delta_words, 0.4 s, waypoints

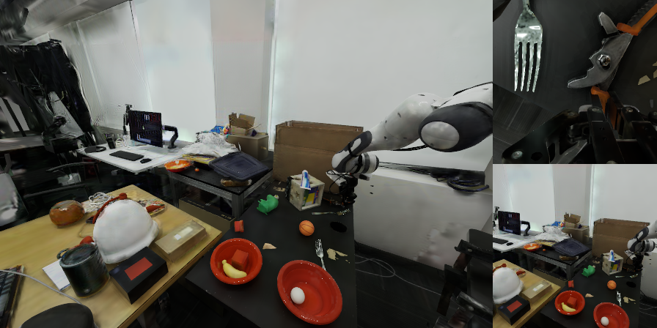R 547 540 819, 2 100 0, -3 1 100, 14. Camera 563, 0 36 93, 100 -1 0

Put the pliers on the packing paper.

R left 13 down 6 away 4 tipleft 1 close 14
